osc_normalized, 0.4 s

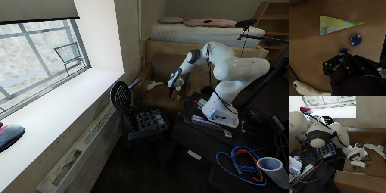R 449 -396 -278, 0 0 -100, -14 99 0, 0. Camera 117 684 618, 44 -63 -65, -82 -57 0

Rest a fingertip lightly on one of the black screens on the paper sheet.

[-0.028, 0.016, 0.194, 0.000, 0.000, 0.000, 1.00]
